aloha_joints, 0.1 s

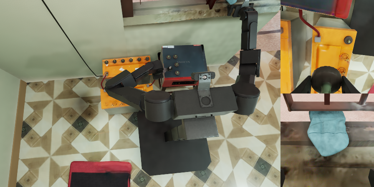R joints -47 35 11 -76 -37 -1 57, 647 -401 938, 89 0 -47, 0 -100 1, 99. L joints 38 -37 -67 106 49 -22 -89, 312 135 664, -1 -1 -100, -99 -13 1, 35. Camera -165 293 1837, 29 -2 -96, -8 -100 0
[0.664, -0.647, -1.164, 1.855, 0.858, -0.386, -1.556, 0.35, -0.821, 0.619, 0.196, -1.323, -0.639, -0.013, 0.994, 0.99]

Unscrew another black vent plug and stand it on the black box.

[0.770, -0.574, -1.242, 1.787, 0.894, -0.356, -1.560, 0.32, -0.821, 0.619, 0.196, -1.323, -0.639, -0.013, 0.994, 1.00]
